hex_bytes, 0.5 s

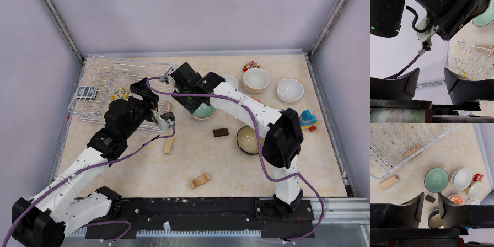R 6 790 528, -20 83 53, 65 -29 71, 38. L -144 672 500, 49 19 85, -2 98 -21, 69. Camera 957, -3 88 48, 100 3 0

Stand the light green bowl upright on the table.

done
